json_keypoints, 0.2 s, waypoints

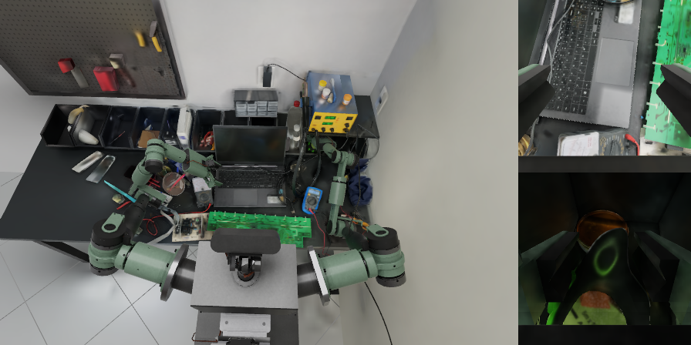R 757 -327 80, 80 10 -59, 12 -99 0, 41. L 405 141 226, 12 -58 -81, -98 -18 -1, 73. Camera -185 -22 1294, 50 0 -87, 3 -100 2
{"right": {"points": [660.7, -338.5, 150.5, 753.3, -296.7, 79.9, 760.8, -357.0, 80.1]}, "left": {"points": [391.1, 210.1, 323.1, 359.3, 132.6, 225.4, 451.0, 149.3, 226.7]}}

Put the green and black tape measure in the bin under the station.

{"right": {"points": [663.8, -338.6, 145.4, 756.5, -317.2, 71.6, 758.9, -337.0, 71.6]}, "left": {"points": [393.1, 209.3, 323.4, 360.7, 131.8, 225.4, 454.2, 149.3, 226.8]}}
